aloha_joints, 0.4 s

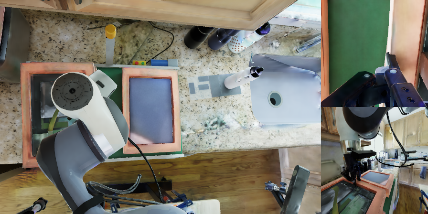R joints -9 10 36 -112 -8 121 27, 538 246 204, 1 -3 -100, -5 100 -3, 25. Camera 452 199 934, 13 -25 -96, -4 -97 24
[-0.152, 0.170, 0.620, -1.950, -0.144, 2.105, 0.475, 0.28]

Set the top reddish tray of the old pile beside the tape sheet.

[-0.160, 0.175, 0.619, -1.926, -0.106, 2.094, 0.464, 0.00]
